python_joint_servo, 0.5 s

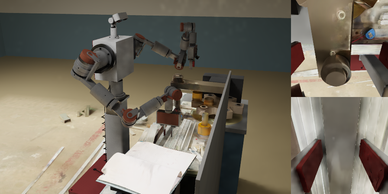R joints 145 -86 -137 -76 43 112 -42, 430 -134 41, 0 1 -100, 100 1 0, 41. L joints -149 -70 122 -112 -70 139 -67, 463 392 373, 3 -2 -100, 0 -100 2, 84. Camera 860 -1740 902, -32 88 -34, 94 34 0
right.servo_j([2.535, -1.501, -2.389, -1.333, 0.752, 1.956, -0.728])
right.gripper.move(0.041)
left.servo_j([-2.602, -1.224, 2.124, -1.962, -1.218, 2.428, -1.172])
left.gripper.move(0.084)

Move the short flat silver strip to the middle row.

right.servo_j([2.558, -1.498, -2.366, -1.376, 0.773, 2.021, -0.728])
right.gripper.move(0.066)
